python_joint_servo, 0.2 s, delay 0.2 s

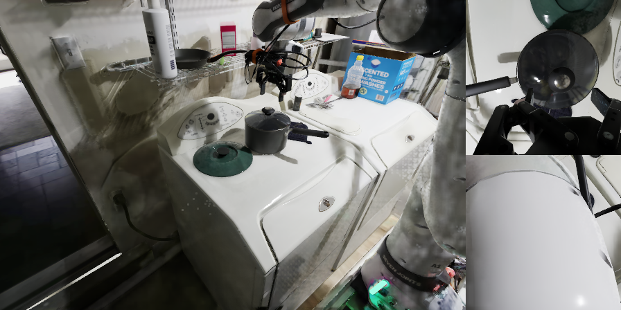R joints 24 13 -37 -100 9 111 67, 610 -108 218, 1 2 -100, 99 13 1, 88. Camera 2 512 570, 66 -47 -59, -59 -81 -1
arm.servo_j([0.411, 0.221, -0.649, -1.753, 0.160, 1.939, 1.173])
arm.gripper.move(0.088)

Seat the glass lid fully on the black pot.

arm.servo_j([0.427, 0.157, -0.651, -1.762, 0.109, 1.885, 1.230])
